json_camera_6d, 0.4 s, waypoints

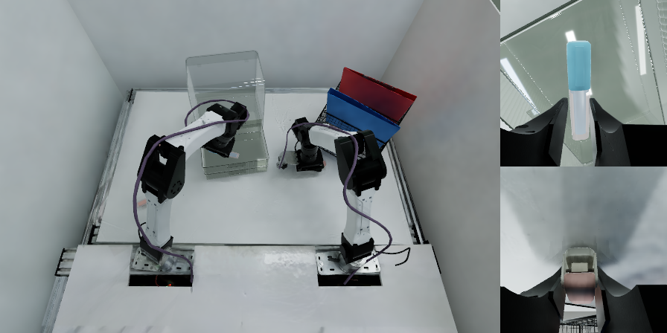R 264 -1 1088, 15 45 88, -10 -88 47, 26. L -98 -56 1019, -32 23 92, 26 -91 32, 21. Camera 965, 0 -48 -88
{"right": {"position": [0.264, -0.001, 1.088], "rotation": [-0.984, 0.155, 0.088, -0.096, -0.877, 0.470], "gripper": 0.026}, "left": {"position": [-0.098, -0.056, 1.019], "rotation": [-0.909, -0.346, -0.231, 0.265, -0.910, 0.319], "gripper": 0.021}}

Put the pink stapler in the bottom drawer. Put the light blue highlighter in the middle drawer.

{"right": {"position": [0.264, 0.000, 1.087], "rotation": [-0.984, 0.154, 0.090, -0.095, -0.876, 0.473], "gripper": 0.015}, "left": {"position": [-0.105, -0.050, 1.029], "rotation": [-0.904, -0.349, -0.245, 0.267, -0.911, 0.313], "gripper": 0.010}}
